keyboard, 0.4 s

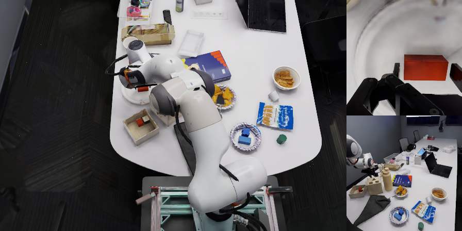R -156 1348 877, 0 100 0, -99 0 -14, 72. Camera 1378, 1 89 46, 100 -1 0

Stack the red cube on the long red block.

> d2 r22 s7 k1 z5
